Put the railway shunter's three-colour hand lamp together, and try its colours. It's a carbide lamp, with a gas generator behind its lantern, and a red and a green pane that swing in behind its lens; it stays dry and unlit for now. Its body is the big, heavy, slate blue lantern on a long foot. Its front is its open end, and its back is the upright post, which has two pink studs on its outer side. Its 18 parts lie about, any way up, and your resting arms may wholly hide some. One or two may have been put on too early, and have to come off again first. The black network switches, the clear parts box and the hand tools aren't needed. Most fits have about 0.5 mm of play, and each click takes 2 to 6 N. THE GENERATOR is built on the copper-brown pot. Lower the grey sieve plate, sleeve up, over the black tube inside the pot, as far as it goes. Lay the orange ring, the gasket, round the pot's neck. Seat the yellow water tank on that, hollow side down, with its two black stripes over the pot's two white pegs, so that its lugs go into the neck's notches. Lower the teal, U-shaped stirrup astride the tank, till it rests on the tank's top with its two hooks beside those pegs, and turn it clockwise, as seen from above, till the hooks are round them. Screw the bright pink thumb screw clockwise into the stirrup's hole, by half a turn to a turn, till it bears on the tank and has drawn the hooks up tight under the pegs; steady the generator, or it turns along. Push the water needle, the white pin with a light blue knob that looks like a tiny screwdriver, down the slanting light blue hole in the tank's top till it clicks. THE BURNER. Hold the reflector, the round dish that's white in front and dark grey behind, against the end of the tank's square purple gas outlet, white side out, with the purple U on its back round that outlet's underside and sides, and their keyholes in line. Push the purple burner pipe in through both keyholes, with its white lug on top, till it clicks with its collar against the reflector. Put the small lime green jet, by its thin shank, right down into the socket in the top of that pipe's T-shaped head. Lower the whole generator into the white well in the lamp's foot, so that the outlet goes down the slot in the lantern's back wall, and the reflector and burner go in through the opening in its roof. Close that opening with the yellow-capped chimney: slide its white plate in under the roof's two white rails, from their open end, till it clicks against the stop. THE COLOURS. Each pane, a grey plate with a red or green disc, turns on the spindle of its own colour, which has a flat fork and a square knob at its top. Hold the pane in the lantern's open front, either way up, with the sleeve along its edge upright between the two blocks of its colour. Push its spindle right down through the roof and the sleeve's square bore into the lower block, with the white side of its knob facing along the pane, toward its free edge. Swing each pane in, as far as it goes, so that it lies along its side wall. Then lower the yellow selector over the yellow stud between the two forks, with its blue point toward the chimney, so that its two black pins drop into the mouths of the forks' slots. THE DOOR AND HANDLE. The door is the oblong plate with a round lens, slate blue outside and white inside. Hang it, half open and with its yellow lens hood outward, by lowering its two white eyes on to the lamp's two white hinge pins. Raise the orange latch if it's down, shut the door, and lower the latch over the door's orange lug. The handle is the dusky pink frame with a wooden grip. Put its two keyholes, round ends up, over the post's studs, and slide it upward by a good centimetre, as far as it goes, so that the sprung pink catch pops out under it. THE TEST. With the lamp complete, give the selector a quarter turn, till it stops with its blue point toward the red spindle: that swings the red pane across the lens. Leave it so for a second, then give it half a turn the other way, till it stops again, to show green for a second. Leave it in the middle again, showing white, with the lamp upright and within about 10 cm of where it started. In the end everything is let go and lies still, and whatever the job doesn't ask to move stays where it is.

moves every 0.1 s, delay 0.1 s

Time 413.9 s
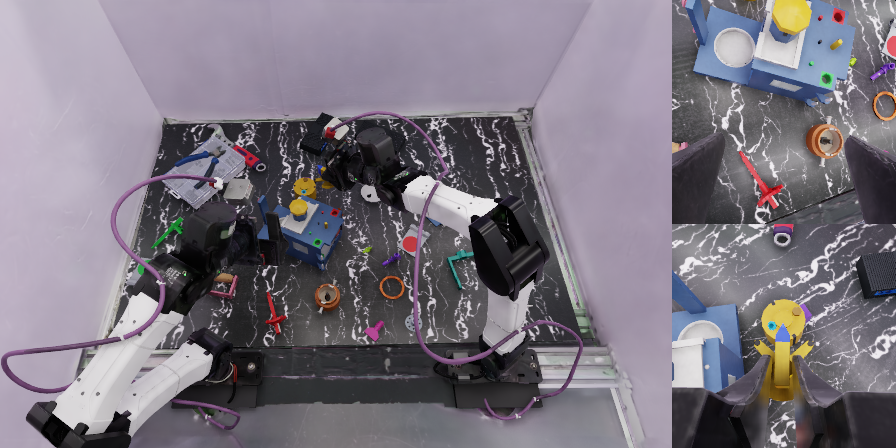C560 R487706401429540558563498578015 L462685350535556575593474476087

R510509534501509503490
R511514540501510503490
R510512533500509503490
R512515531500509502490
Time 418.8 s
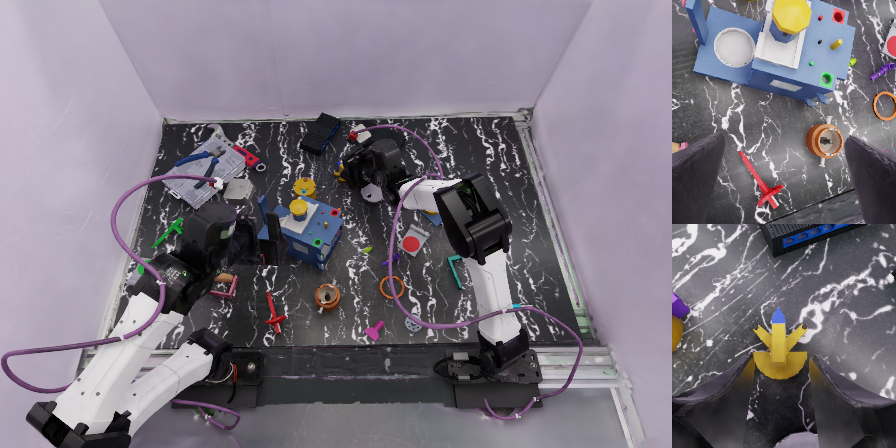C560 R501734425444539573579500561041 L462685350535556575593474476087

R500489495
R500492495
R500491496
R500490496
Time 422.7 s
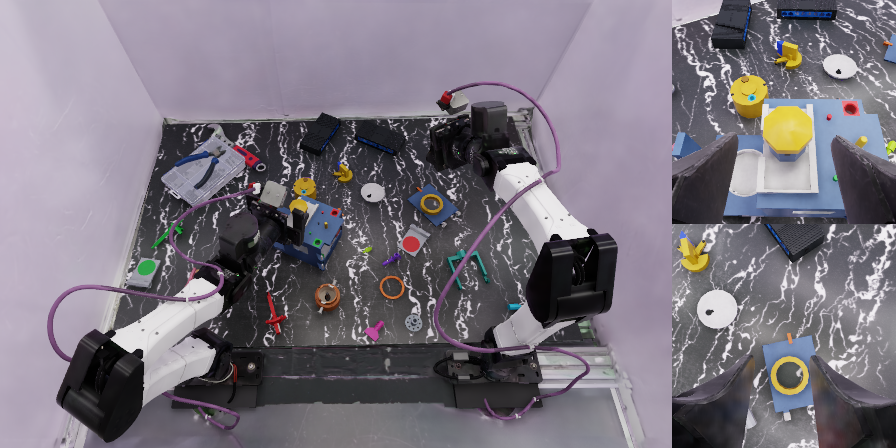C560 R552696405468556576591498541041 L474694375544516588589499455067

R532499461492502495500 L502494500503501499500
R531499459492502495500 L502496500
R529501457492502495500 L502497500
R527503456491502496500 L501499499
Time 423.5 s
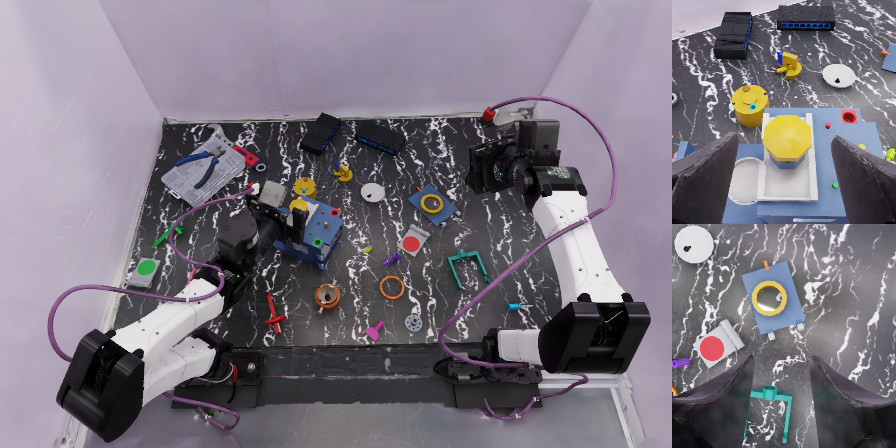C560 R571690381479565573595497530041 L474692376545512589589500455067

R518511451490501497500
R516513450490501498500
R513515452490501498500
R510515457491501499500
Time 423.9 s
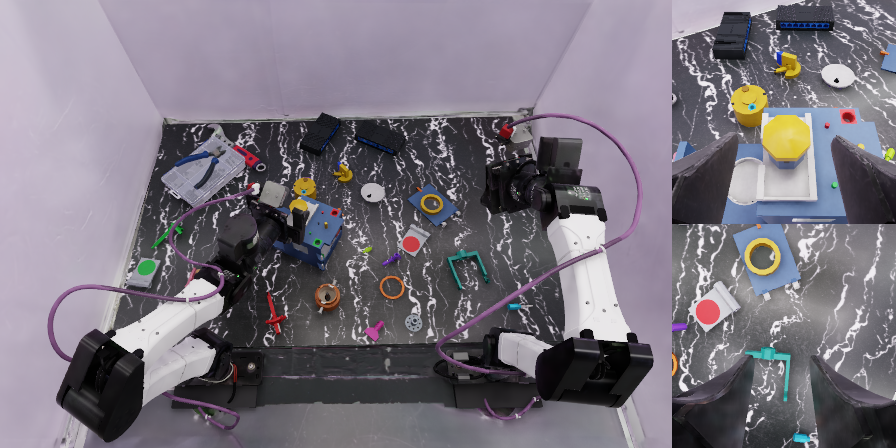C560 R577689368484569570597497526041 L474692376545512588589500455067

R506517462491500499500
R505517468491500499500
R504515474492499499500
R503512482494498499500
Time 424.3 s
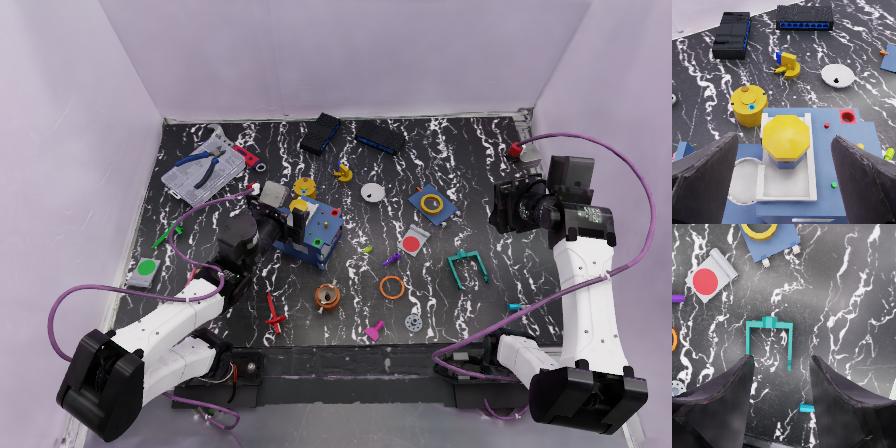C560 R579691357486573567597498522041 L474692376545512588589500454067

R502513486495498499500
R501514488495498500500
R501515489496498500500
R501514489496498500500
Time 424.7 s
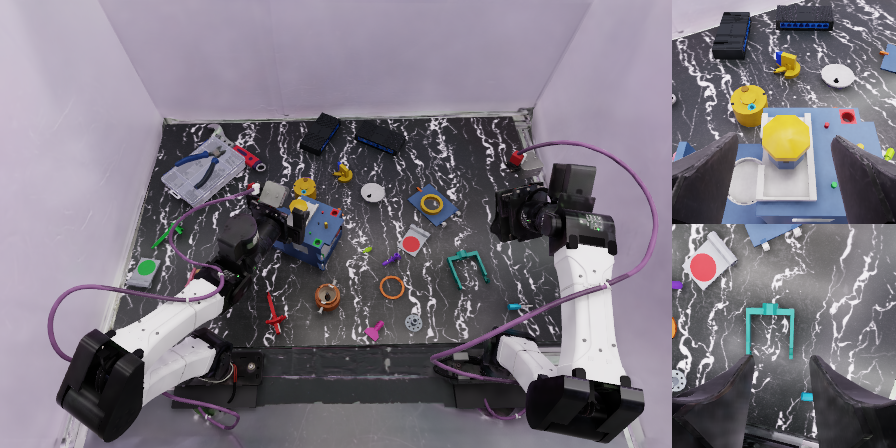C560 R580693353487575565598498522041 L474692376545512588589500454067

R501513490496498500500
R501512491497498499500
R501511492497498499500
R500509494497498499500
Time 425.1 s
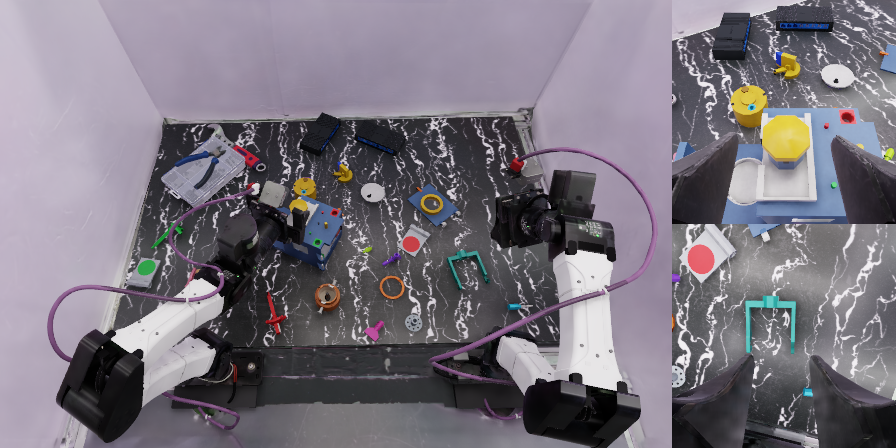C560 R580695351487575565598499521041 L474692375545512588589500454067

R501507496497498499500
R501506497497498500500
R501506497497498500500
R501506497497498500500
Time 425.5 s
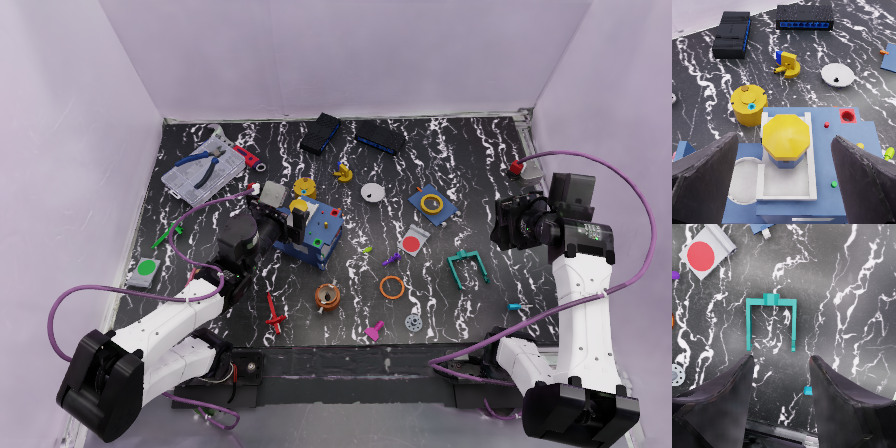C560 R580696350487575565598499521041 L474692375545512588589500454067

R500506498497498500500
R499505498
R499504499
hold
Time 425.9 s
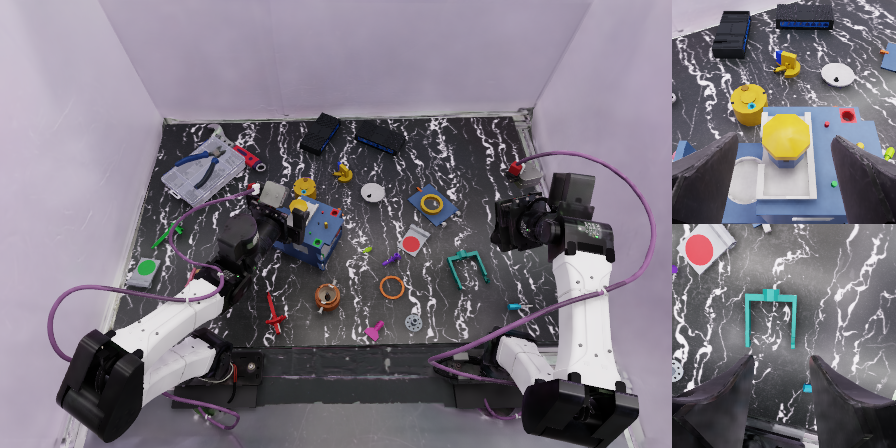C560 R580697350486577563597499523041 L474692375545512588589500454067

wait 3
L502505503
L504510506501501500500
L504510506
L505512506
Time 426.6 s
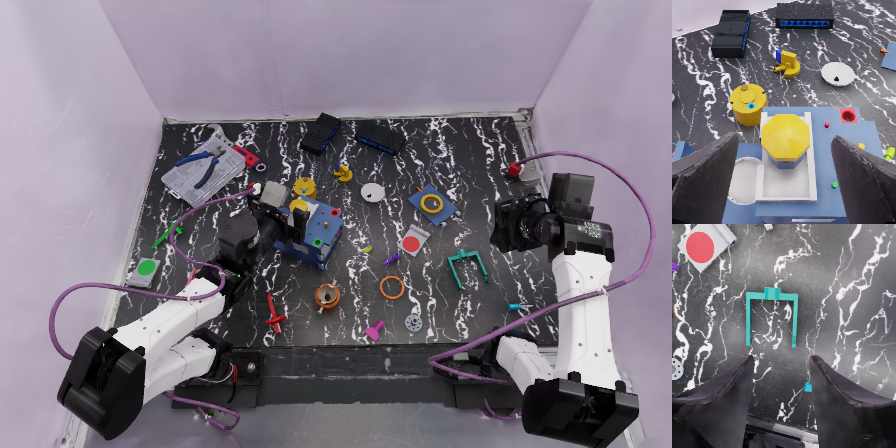C560 R580698349486577562597499523041 L475694376545513588589500454067

L504508506
L504506507503500498500
L503505506503500499500
L503504505503500499500
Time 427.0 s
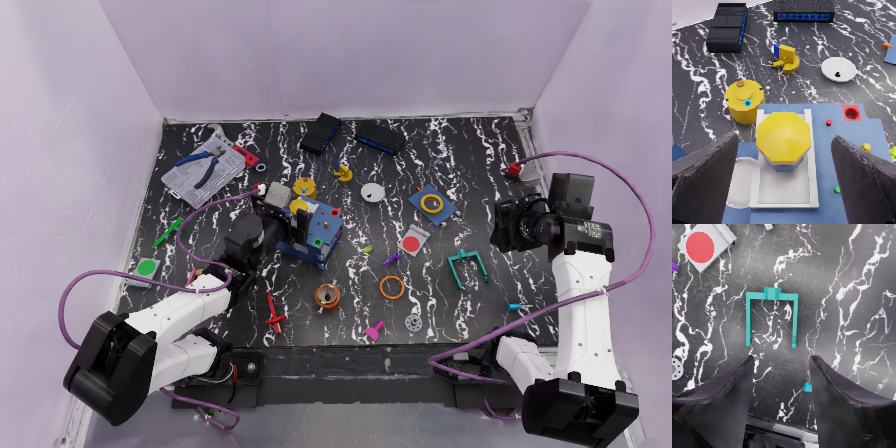C560 R580698349486577562597499523041 L476697377546514588589499454067

L503503505503500499500
L503505506503500499500
L502508506
L501506505
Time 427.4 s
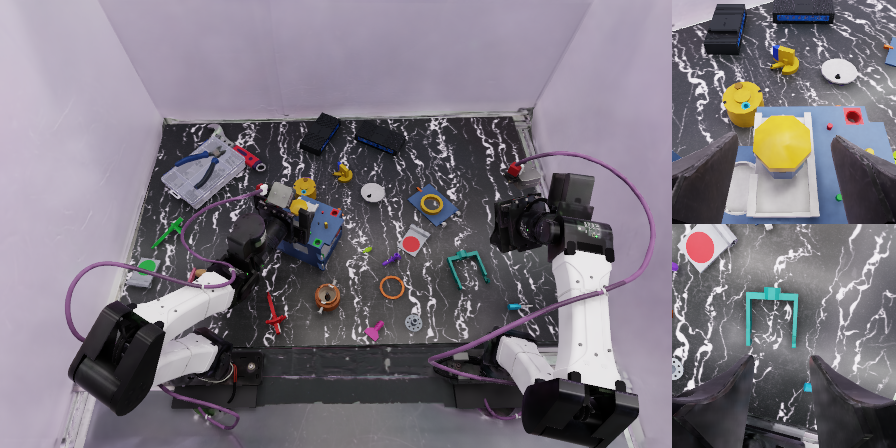C560 R580698349486577562597499523041 L477699379546513588589499454067

L500502503
L500499502
hold
hold
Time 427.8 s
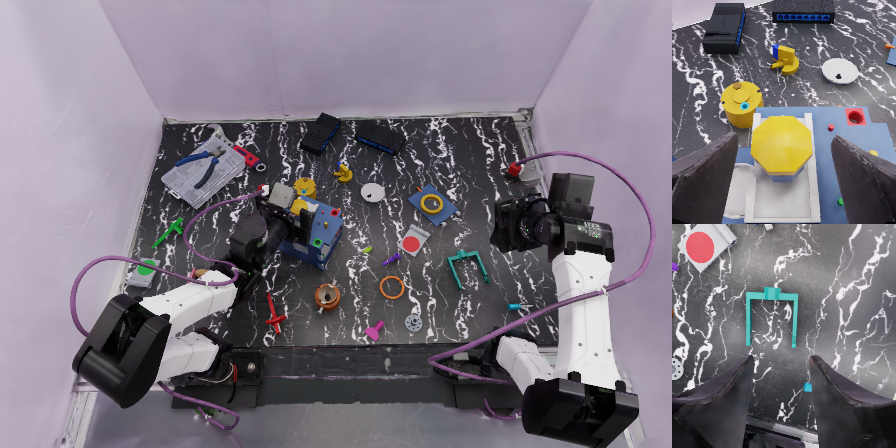C560 R580698349486577562597499523041 L477700380546513588589499454067

L499502501
L499502501
hold
hold
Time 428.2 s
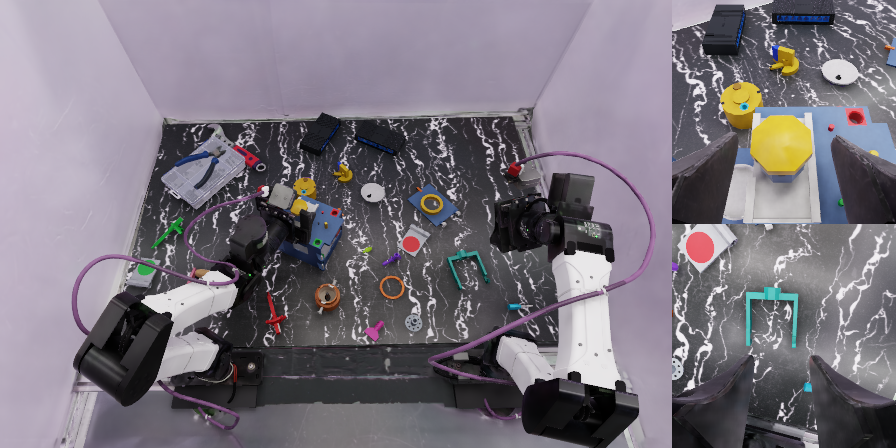C560 R580698349486577562597499523041 L478700380546512588589499454067

hold
hold
L499501500499500500460
L500502500499500500460
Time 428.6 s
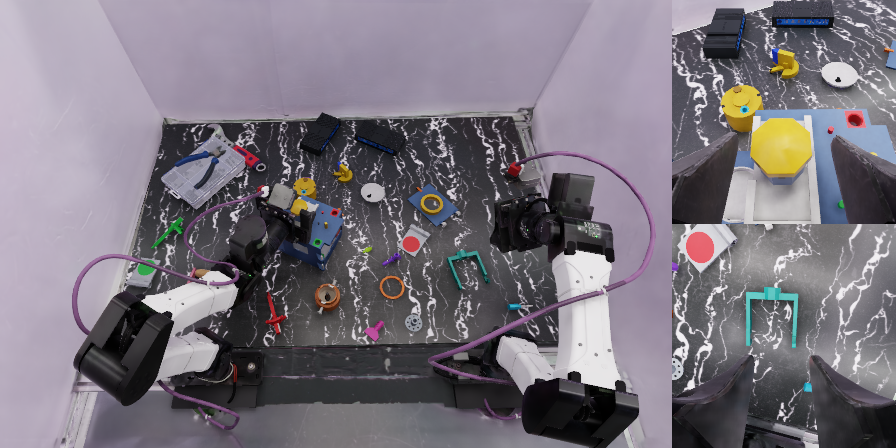C560 R580698349486577562597499523041 L478699380546511588589500454067

L500501500499500500460
L501501499499500500461
L500502499499500500461
L500501499499500500461
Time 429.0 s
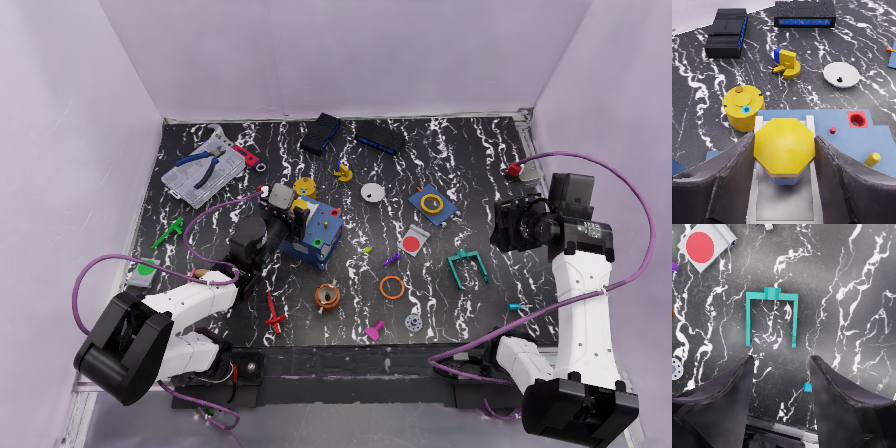C560 R580698349486577562597499523041 L477699380546511588589500454040

L501501501
L502500502
L502500503
L503499505
L503498506500500499490
L504498507
L504497507
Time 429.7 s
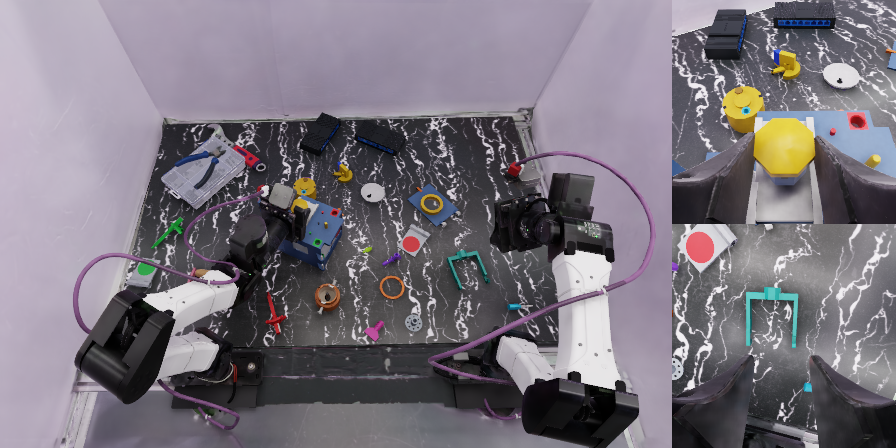C560 R580698349486577562597499523041 L477699380546510588589500454040

L505497507
L505496508
L505495508
L504495507
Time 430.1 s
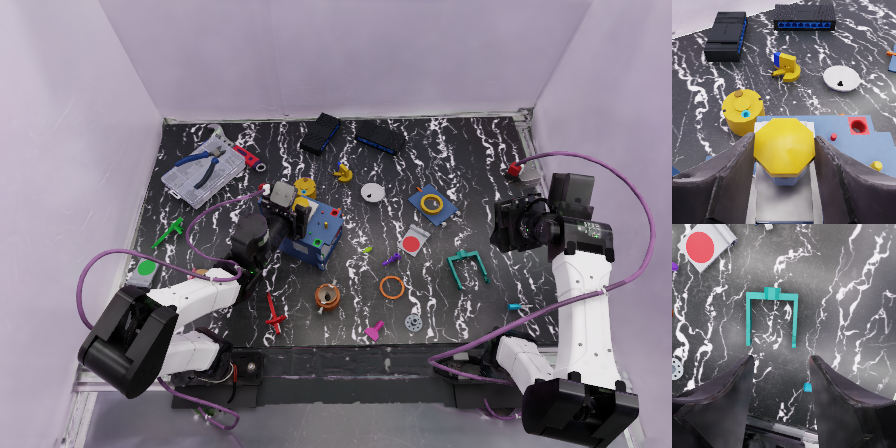C560 R580698349486577562597499523041 L478699382546510588589500454040

L503496505
L503495504
L503495504
L504496504
L503496504
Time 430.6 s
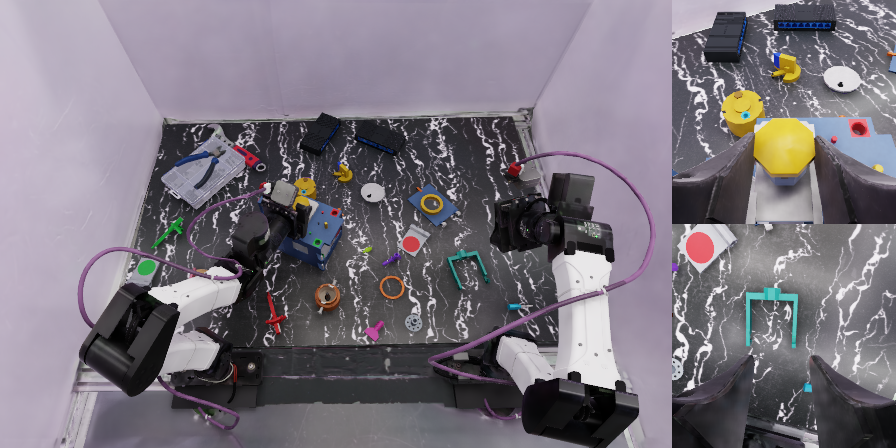C560 R580698349486577562597499523041 L478699382546510588589500454040

L503496503
L502496502
L502496500
L502496500
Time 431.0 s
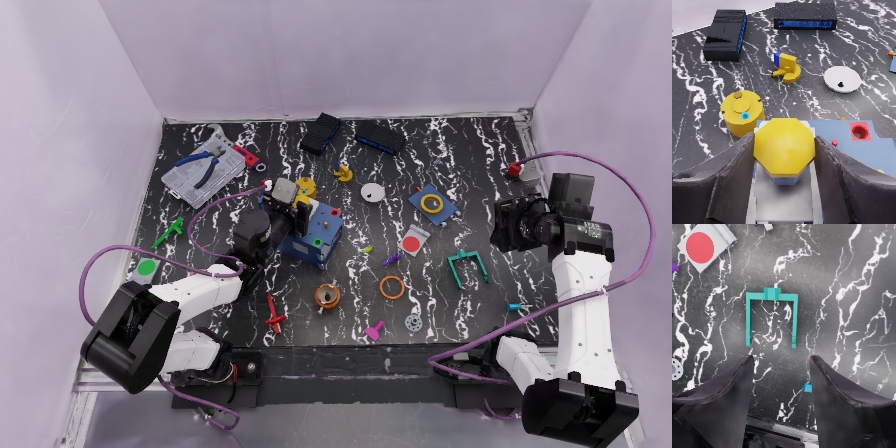C560 R580698349486577562597499523041 L479699383546511588589499454040

L501496500
L501496501
L501496501
L501496500
L501496500
L501496500
L501496500
L501496500
R495494504500496500534 L504496507502500499490
R489488508501493501534 L506495514
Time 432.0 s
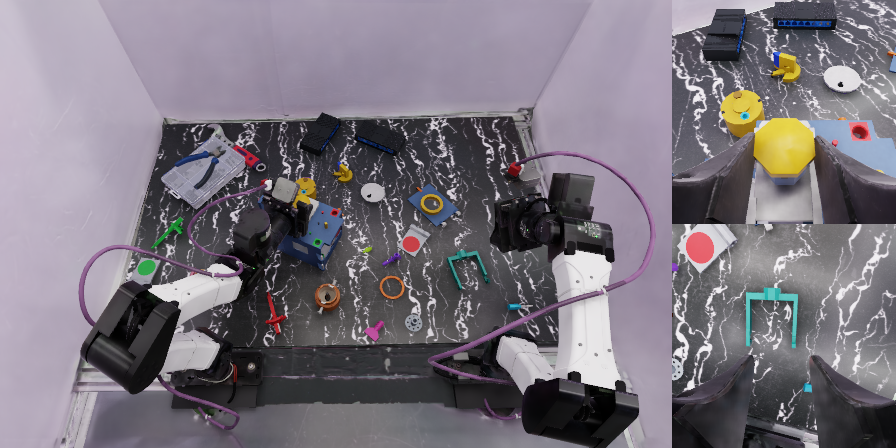C560 R580698349486577562597499523046 L479699383546512588589499454040

R477487515502485502524 L510495521
R466484521504478502500 L511495523
R457489522505473503500 L511495523
R454492523506472504500 L510495522502499498490
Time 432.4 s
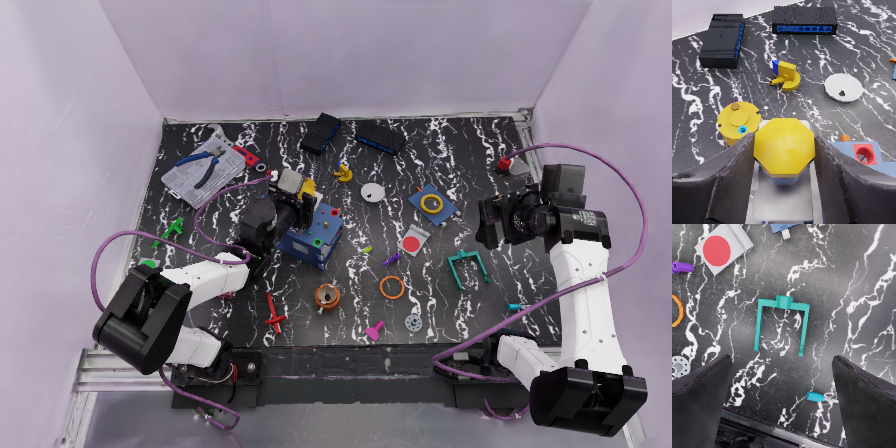C560 R575697353478578558594502534075 L482699389546512588589499454040

R453493521508471504500 L510495522
R452492521510471505500 L510495522
R464490517509478504500 L507495516502499498490
R463491514509478504500 L506496515
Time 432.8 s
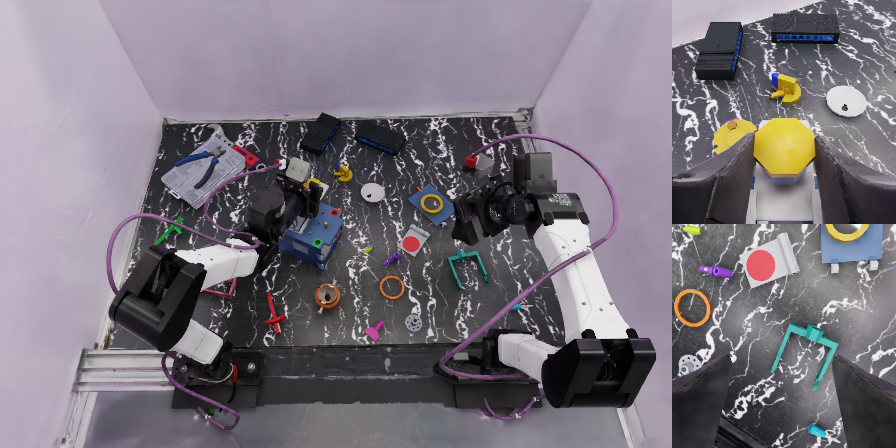C560 R563700357461577551583505556075 L485699396546513588589499454040

R460493512509477504500 L507497516
R464493510508480504500 L506497514
R460497508508479505500 L506493515
R459498506508478505500 L504491514
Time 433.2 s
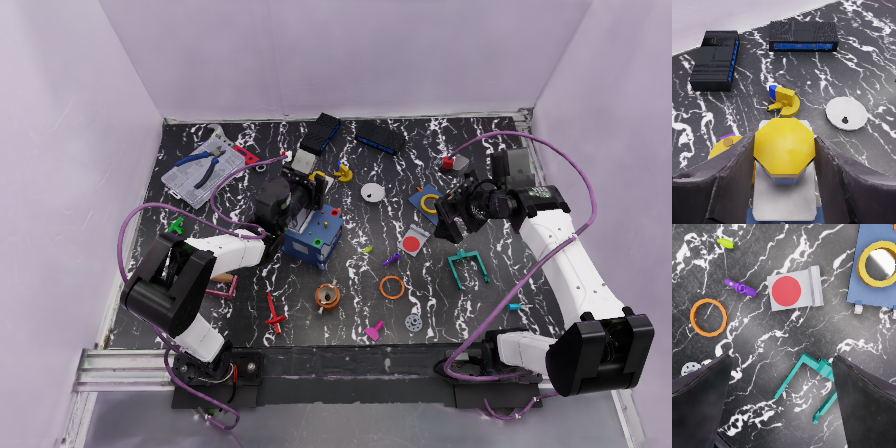C560 R554702360450574545571506570075 L488699400547512587588499452040

R462499504507480505500 L502491513501497499490
R459504500505478505500 L501493513500497500490
R458507498505478506500 L500499513498497501490
R462506496505480505500 L499504511497497501490
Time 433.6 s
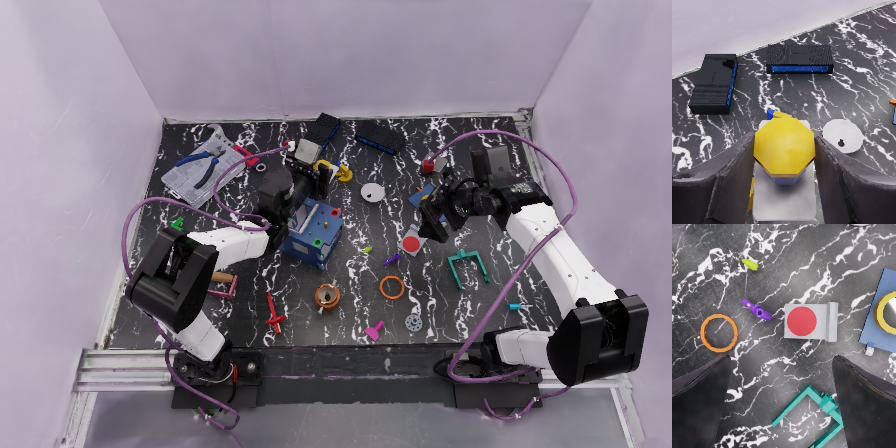C560 R544703362440570539558505582075 L491693404549507587587499451040

R462508493504480505500 L500496517496496502490
R463506492504480506500 L500489522496496502490
R461507491504479506500 L500481528497496502490
R459510488504478506500 L488479528497495502490
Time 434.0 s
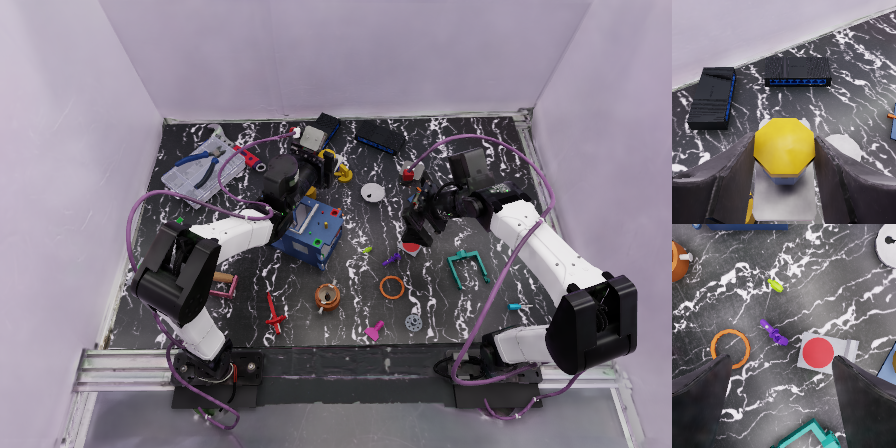C560 R534707361432567529543505590075 L495687410549506587587499451040

R459511485504478506500 L476485524495495503490
R460510484504479507500 L468491520494494503490
R461510482504479507500 L461495516494494503490
R461510480504479508500 L457497510495495503490
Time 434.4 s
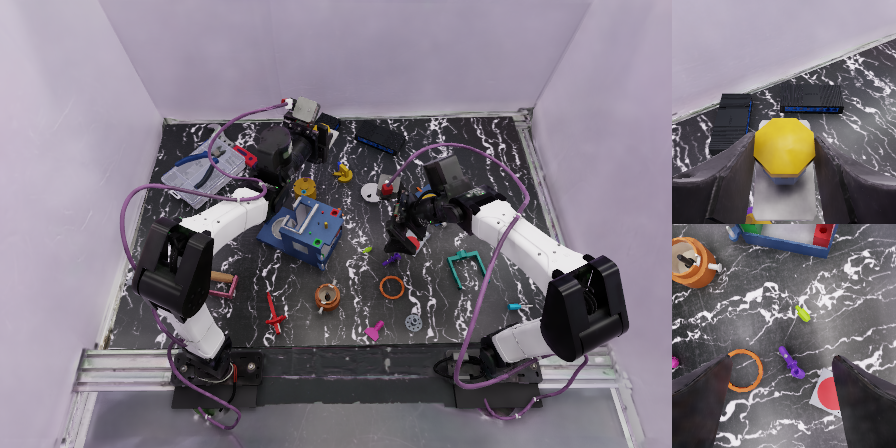C560 R523712358425564517526505597075 L490677419547505588588499453040

R462510479504479508500 L455498507495495503490
R462511476503479508500 L451498503497495503490
R462511475503479508500 L450494499499496502490
R463512473503479508500 L451492496501496501490
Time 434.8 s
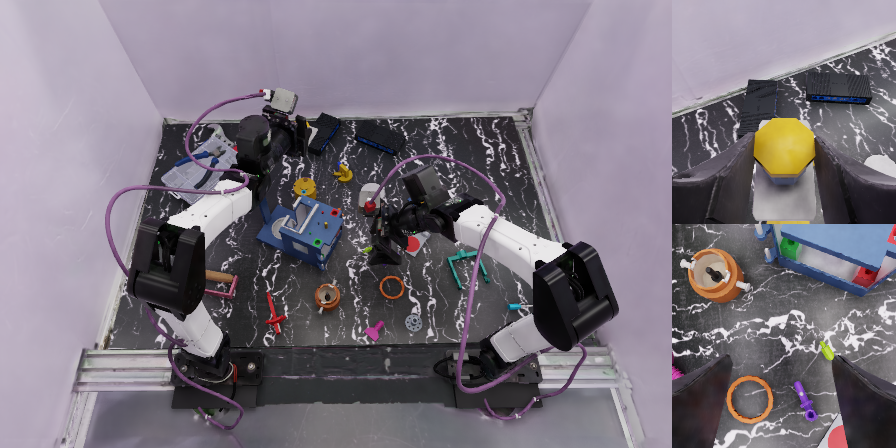C560 R513717352421561504508504600075 L477679423543511589590497457040

R465513471503479509500 L451500493501496502490
R466514469503479509500 L453513491500496502490
R468514468503479509500 L456524490499497503490
R470512470503481508500 L459532490499497502490
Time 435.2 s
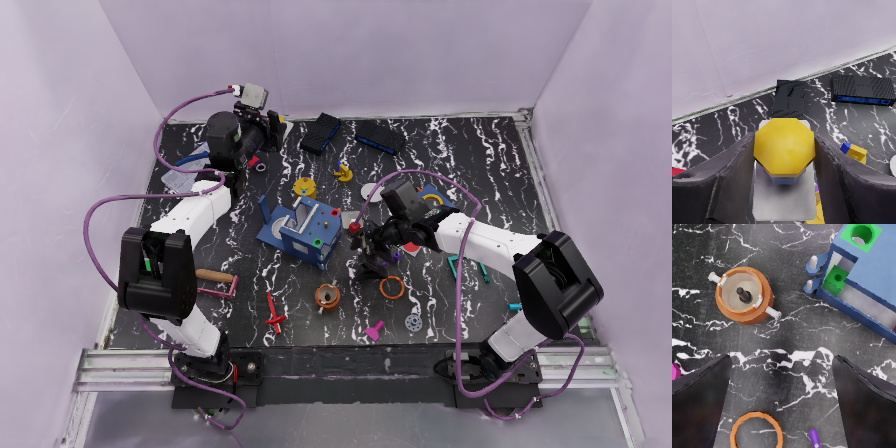C560 R504723345418557490491504599075 L462677424541510591591497460040

R474512471502483508500 L461531491501497502490
R477511473502485508500 L465531491503497502490
R482510478501488507500 L469535492503497502490
R485508483501490506500 L474540492503497502490
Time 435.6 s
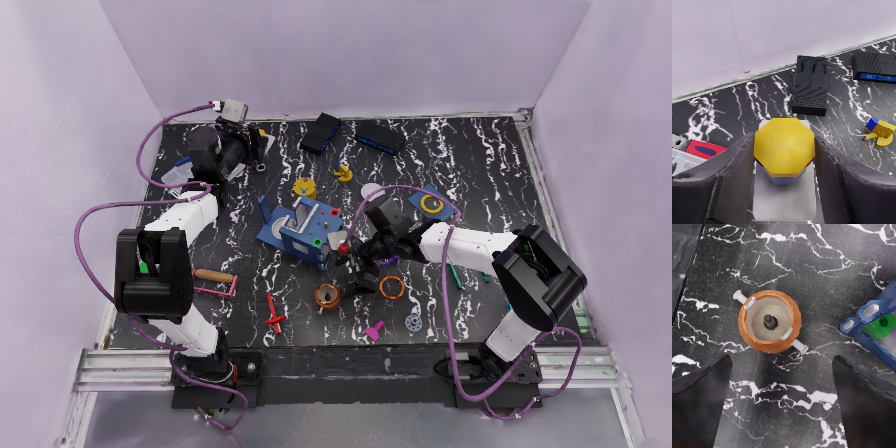C560 R497729337418554480477502597075 L451686422539512592592497462040

R488505487501492505500 L477546493502498502490
R491502490501494505500 L481552492501498502490
R494499491500495504500 L483551492501497502490
R496498492500495503500 L486546491502497502490
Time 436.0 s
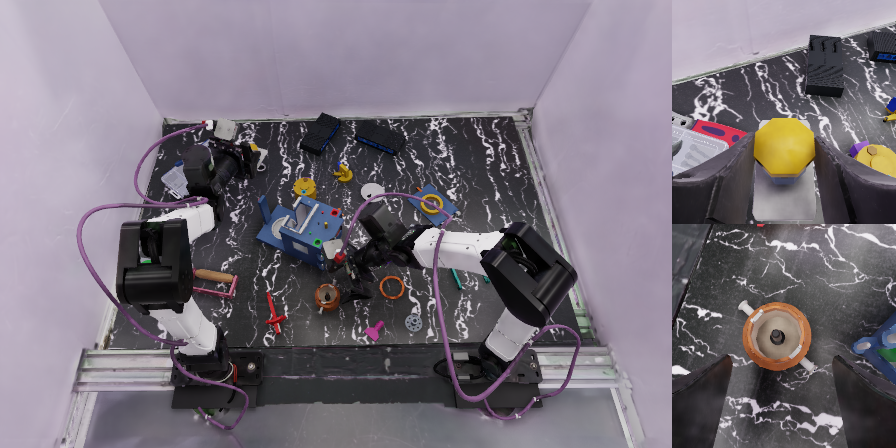C560 R494732335418552477473500596075 L445699421538512592592496462040

R497497493499496502500 L489544490503497502490
R497498492499496502500 L490543489504497502490
R497498492499496502500 L491532490503497502490
R498498493499496502500 L492529489503497502490
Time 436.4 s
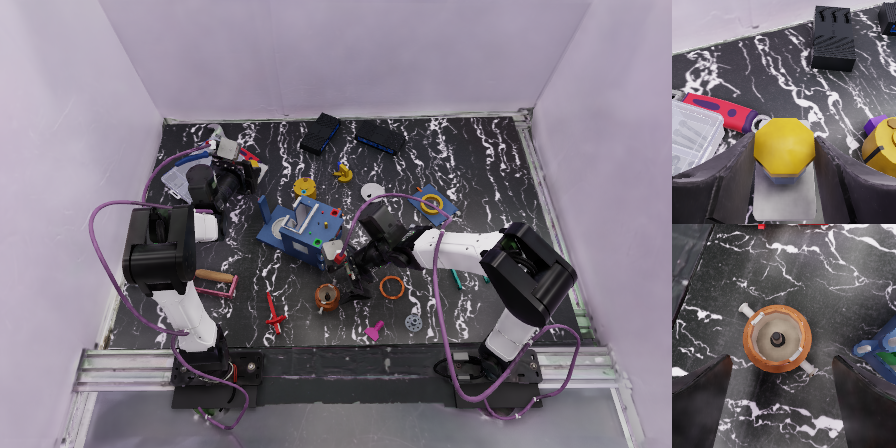C560 R494731335417551477473500596075 L443711419539512591592496462040

R499499495499497501500 L493522489504497502490
R500499498 L493523489504497502490
L493524488501496502490
L493521489500496502490
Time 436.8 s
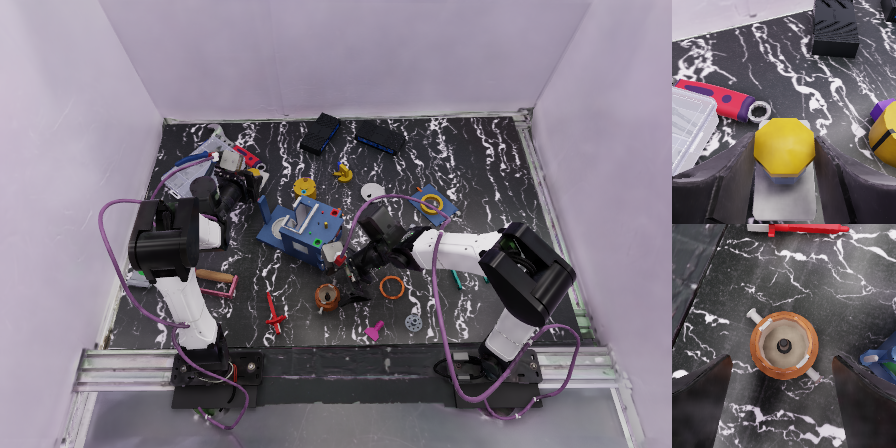C560 R493731333417549473469500595075 L443719418539510591592497461040

L492516489501496502490
L492515490501496502490
L492519489500496502490
L493519490499496502490
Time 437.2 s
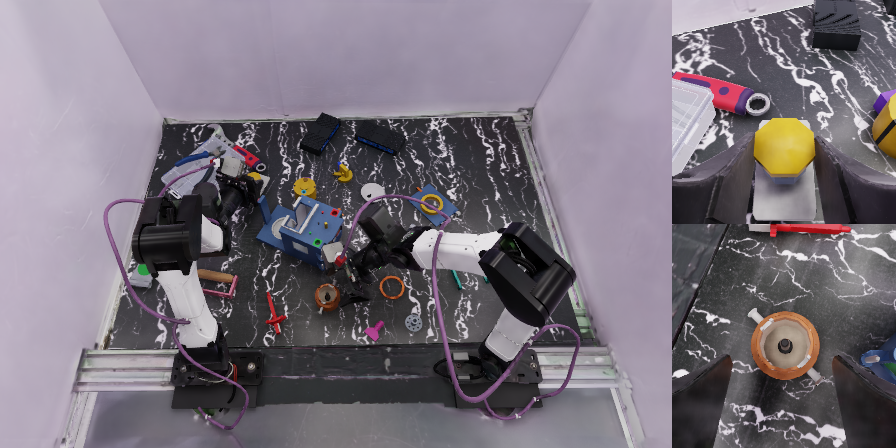C560 R493731333417550473469500595075 L443722417539509592592498461040

L493516491499496502490
R499499502 L493516491499496502490
R499499502 L493517491499496502490
R499498502 L493517491498496502490
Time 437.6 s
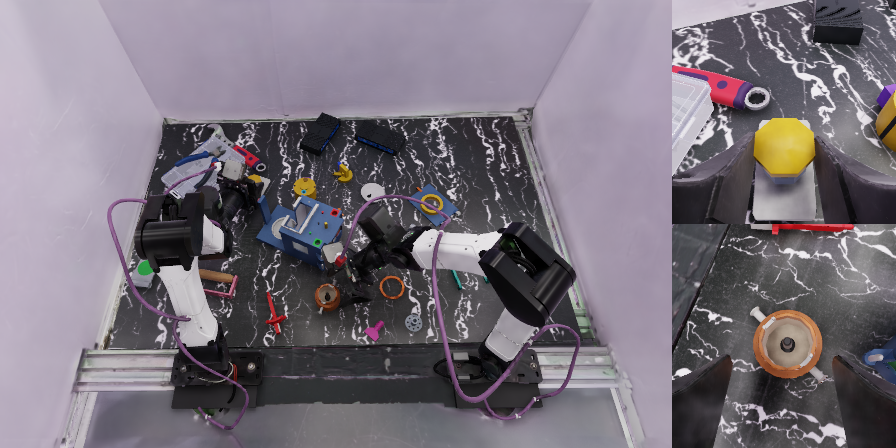C560 R494731333418550473469501595075 L443724417539508592592498461040

R498498502 L493515490498496502490
R498498502 L493511491498496502490
R499499502 L493509491499496502490
L493510490498496501490
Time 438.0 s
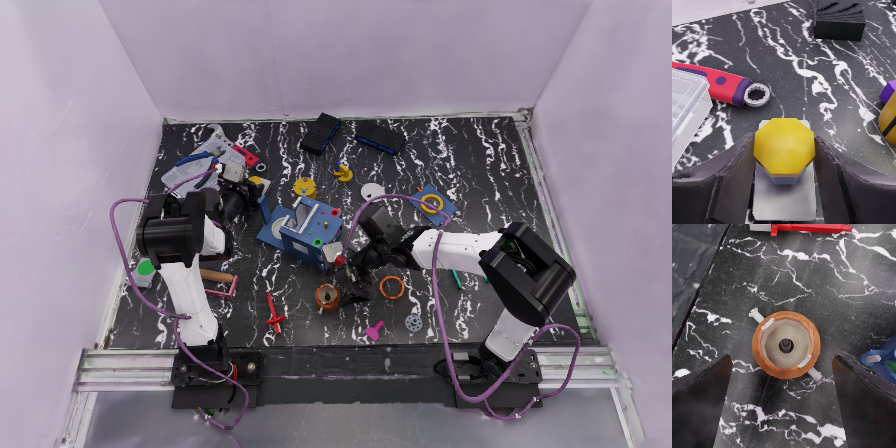C560 R493731333418550473469500595075 L443726417539508592592499461040

L493510490498496501490
L493510492498496501490
L493506497499496501490
L495502500500497501490
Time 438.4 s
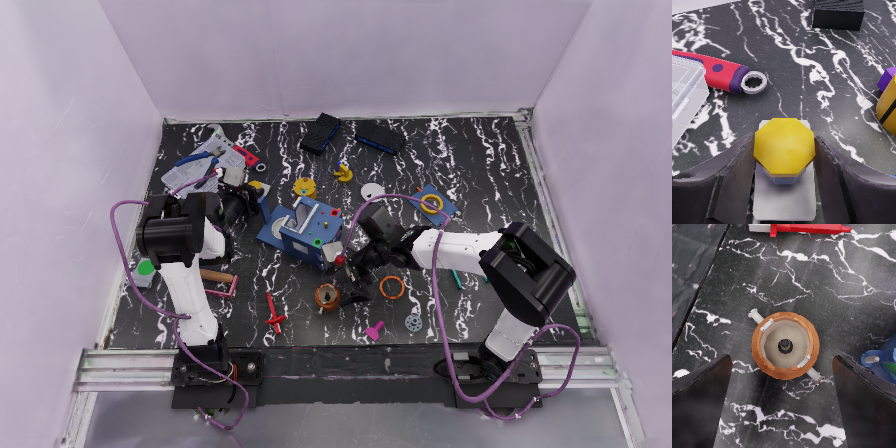C560 R493731333418550473469500595075 L443728415538510592592498462040

L496500501
hold
hold
hold
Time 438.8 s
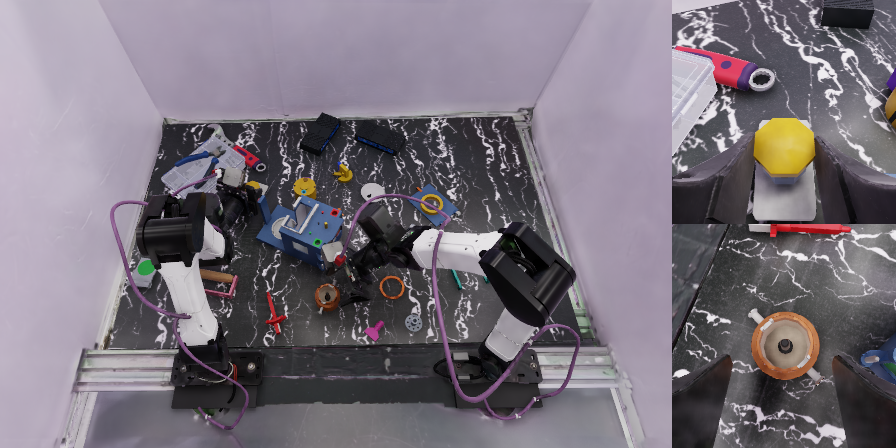C560 R493731333418550473469500595075 L441728415536510593593499464040

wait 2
L501500499499501500527
L501500499499501500527
L501500499499500500526
hold
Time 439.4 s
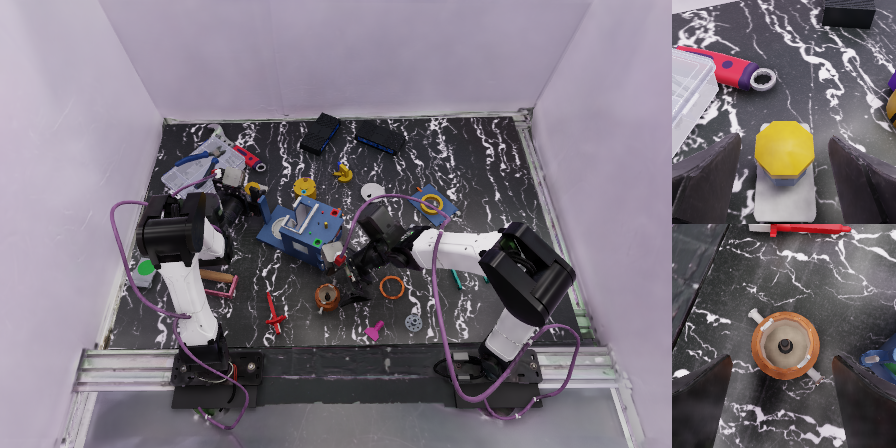C560 R493731333418550473469500595075 L441728415536510593593499464063

hold
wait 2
L499492494
L496483489
L494475485
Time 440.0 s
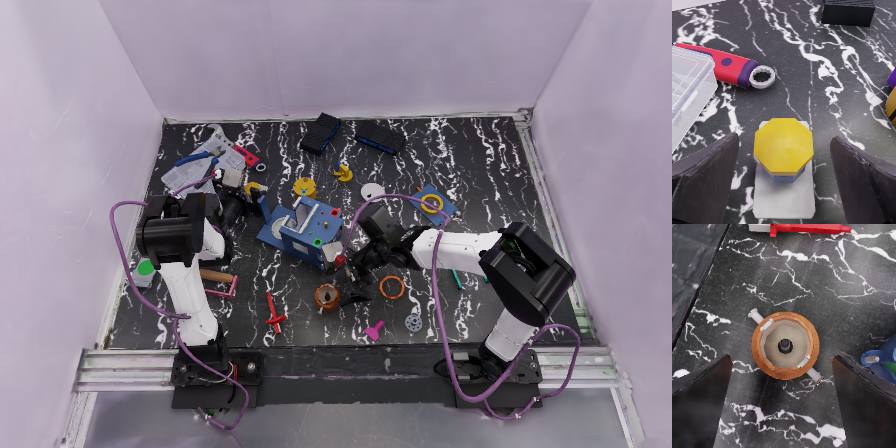C560 R493731333418550473469500595075 L441728414536511593593499464066

L492470485
L496481489
L500496493
L503506496497502500500
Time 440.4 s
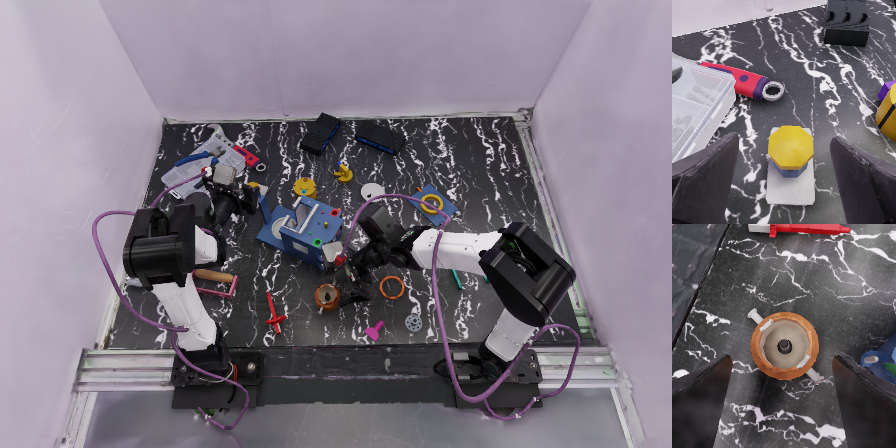C560 R493731333417550473469500595075 L438718411533507594594501466066

L503510497497502500500
L503508497498502500500
L502507498498502500500
L502506498
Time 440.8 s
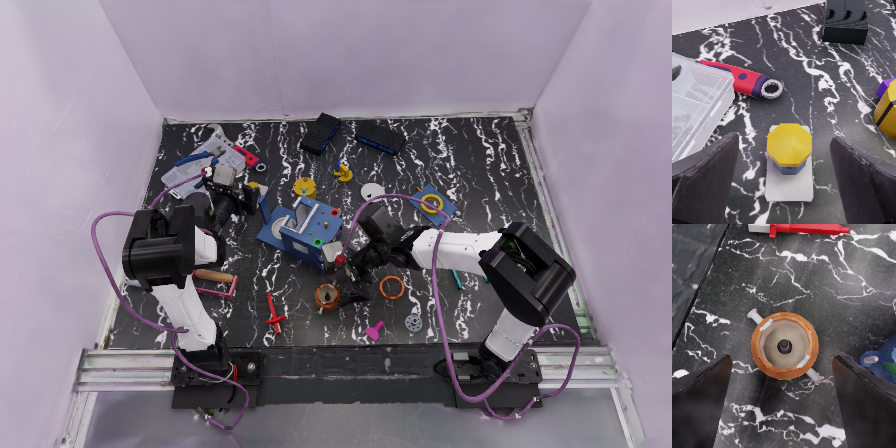C560 R493731333417550473469500595075 L439718410534508594594501466066

L502506499
L501506499
L500505500
L500504500
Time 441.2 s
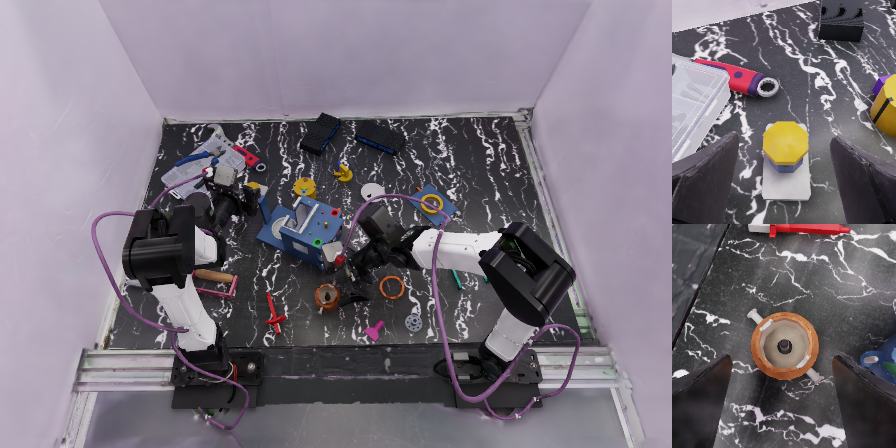C560 R493731333417550473469500595075 L439719410535509593594500465066

hold
hold
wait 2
R497506499
R494512498
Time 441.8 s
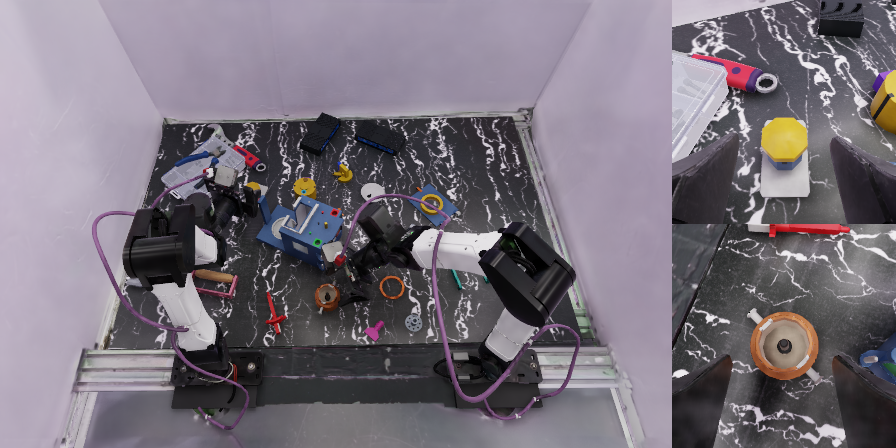C560 R493731333417550473469500595075 L439720410536510593593500464066

R492516498501500500500
R491516496
R491511496
R492505498
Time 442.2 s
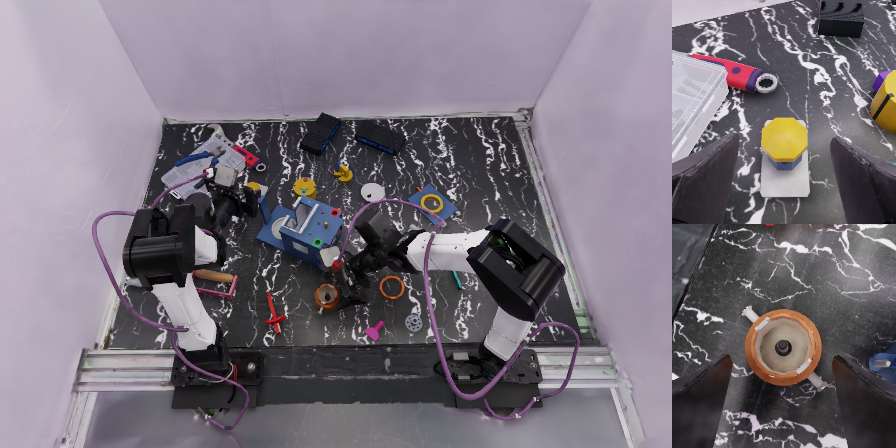C560 R492736333418551473469500595075 L439720410536510593593500464066

R493504498
R494504498
R494507496
R494508495
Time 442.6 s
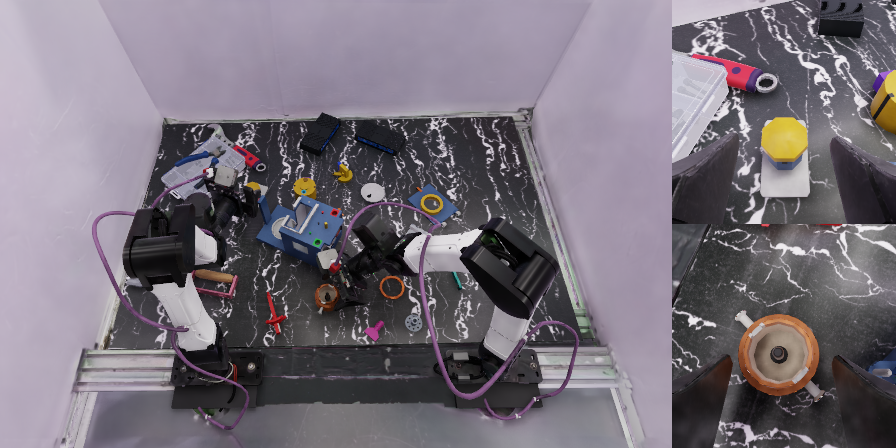C560 R490738333417550474469498595075 L439720410536510593593500464066

R494507496
R495503497
R496500498
R497499498
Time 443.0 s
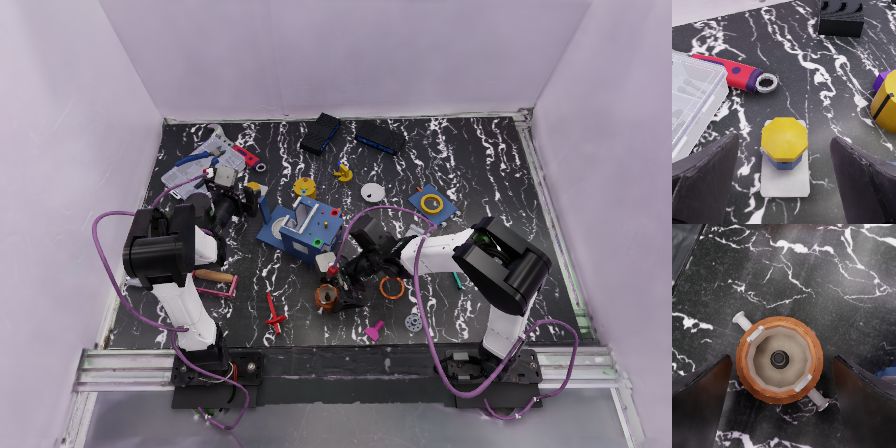C560 R489740333418550474469499595075 L439720410536510593593500464066

R498499497
R498499497
R498499497
R499500498
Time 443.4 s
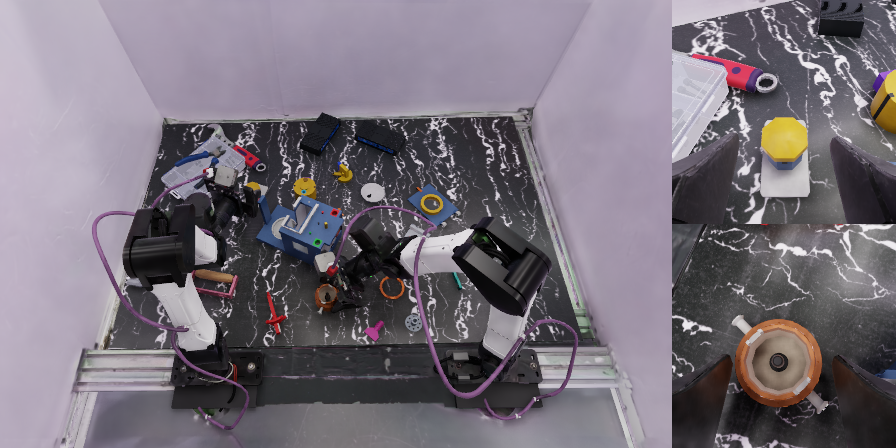C560 R489740333417550474469498595075 L439720410536510593593500464066

hold
hold
hold
R500500500500500500460
